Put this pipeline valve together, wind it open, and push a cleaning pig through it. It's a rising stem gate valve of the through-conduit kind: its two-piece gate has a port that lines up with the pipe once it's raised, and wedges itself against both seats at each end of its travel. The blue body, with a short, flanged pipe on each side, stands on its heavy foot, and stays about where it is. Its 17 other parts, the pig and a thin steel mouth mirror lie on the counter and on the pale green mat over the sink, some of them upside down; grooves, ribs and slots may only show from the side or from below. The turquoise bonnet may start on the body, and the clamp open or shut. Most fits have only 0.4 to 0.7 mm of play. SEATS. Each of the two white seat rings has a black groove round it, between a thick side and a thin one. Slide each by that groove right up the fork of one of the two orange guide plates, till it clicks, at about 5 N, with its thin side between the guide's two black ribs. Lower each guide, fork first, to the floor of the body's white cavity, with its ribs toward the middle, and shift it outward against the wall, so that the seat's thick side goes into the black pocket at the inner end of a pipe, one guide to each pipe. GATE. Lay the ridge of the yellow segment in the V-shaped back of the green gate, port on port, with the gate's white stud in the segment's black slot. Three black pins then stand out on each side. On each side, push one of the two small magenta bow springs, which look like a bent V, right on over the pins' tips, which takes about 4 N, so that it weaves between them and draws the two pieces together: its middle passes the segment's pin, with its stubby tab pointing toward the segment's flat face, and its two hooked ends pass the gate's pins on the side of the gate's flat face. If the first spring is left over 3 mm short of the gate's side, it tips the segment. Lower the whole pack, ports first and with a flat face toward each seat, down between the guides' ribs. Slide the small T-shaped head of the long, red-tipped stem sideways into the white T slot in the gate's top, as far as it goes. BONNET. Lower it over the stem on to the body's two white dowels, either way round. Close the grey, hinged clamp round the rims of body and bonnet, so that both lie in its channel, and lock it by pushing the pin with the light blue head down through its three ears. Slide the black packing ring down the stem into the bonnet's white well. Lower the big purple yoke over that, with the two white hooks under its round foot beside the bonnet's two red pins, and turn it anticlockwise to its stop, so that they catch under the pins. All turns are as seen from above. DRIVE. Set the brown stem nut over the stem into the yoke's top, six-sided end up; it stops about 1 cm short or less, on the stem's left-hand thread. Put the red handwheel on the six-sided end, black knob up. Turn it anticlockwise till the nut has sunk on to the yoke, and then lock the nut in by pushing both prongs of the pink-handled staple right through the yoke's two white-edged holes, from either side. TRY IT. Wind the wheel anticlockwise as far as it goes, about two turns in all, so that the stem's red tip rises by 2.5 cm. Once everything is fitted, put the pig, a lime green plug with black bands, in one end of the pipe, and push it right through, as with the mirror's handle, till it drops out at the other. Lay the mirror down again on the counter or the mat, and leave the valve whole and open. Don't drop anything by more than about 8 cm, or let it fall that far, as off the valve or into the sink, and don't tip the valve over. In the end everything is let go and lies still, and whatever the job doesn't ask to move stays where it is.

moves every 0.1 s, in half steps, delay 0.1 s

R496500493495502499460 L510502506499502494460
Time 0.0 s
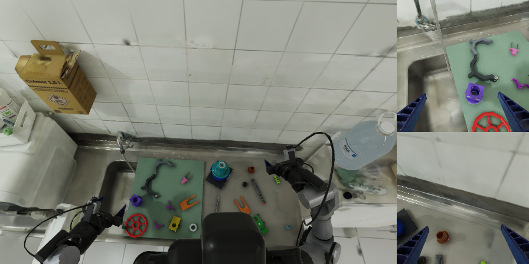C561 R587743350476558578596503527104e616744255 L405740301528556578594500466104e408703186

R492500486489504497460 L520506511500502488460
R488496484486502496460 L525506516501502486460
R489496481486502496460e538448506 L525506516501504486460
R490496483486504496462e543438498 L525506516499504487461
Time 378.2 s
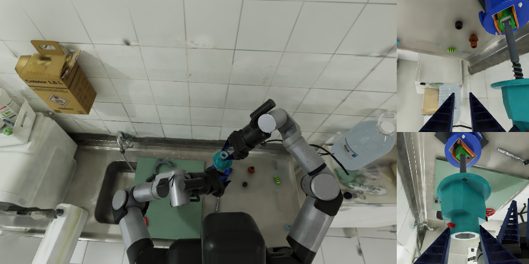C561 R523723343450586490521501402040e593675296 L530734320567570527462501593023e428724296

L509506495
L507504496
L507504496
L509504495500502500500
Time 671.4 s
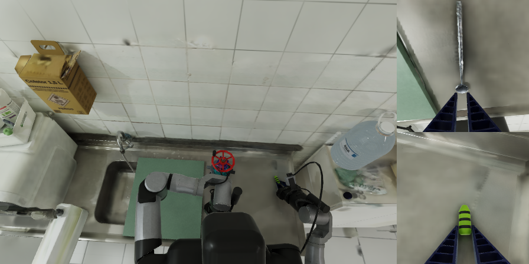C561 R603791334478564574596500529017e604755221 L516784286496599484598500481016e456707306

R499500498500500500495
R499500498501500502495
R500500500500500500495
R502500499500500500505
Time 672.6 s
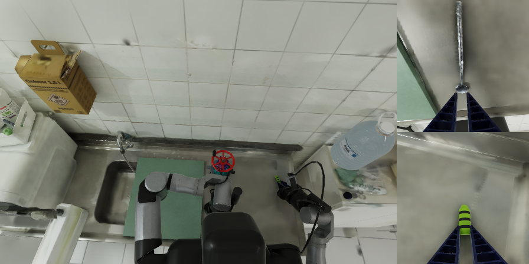C561 R603787333477564573596502529017e606754222 L516784286496599484598500481016e456707306

R468454500492486514500
R451460498486480520500
R448470498482478522500
R440476495483476523500
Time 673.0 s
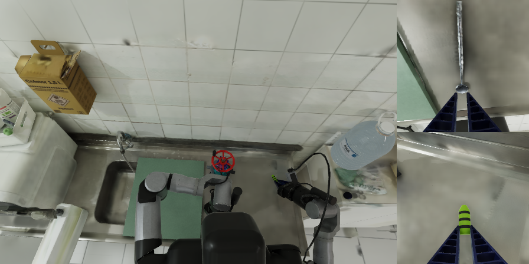C561 R594779332459567563590517540017e612750229 L516784286496599484598500481016e456707306

R438486492482478524500
R435492491482478524500
R432496493482478524500
R432500493482478522500
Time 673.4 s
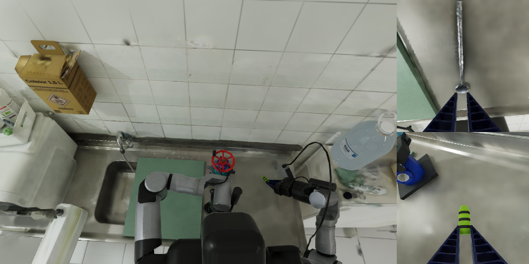C561 R580777330438564545577538551017e615748240 L516784286496599484598500481016e456707306

R430502494482478522500
R426504496483478523500
R452502497490486515500
R452504500489486513500
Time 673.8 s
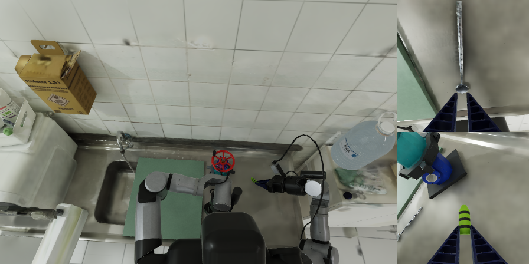C561 R567777329424559529563554555017e614748250 L516784286496599484598500481016e456707306

R436504500486482520500e493492548
R448502502488486516500e499490535
R460506502490488510500
R452500505491486512500
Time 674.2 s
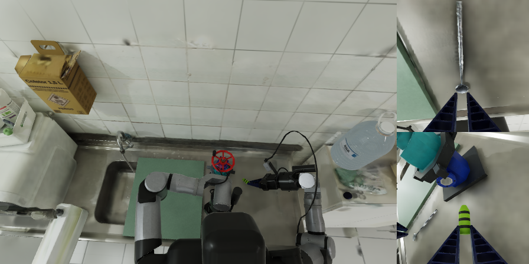C561 R557778329416552516551565556017e612748257 L516784286496599484598500481016e456707306

R450500506489488513500
R466500506492492509500
R472500504495492507500e500488523
R474498503495492507500e503486521
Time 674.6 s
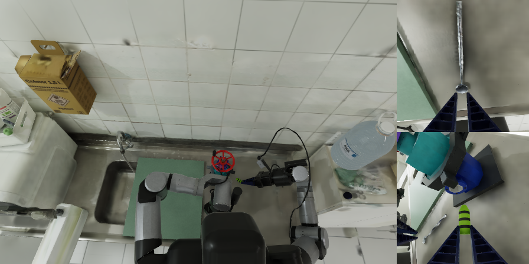C561 R549778330411545507541572556017e609747264 L516784286496599484598500481016e456707306

R481502504496494505500
R483502503498496504500
R485500502498496504500
R485498502498496504500
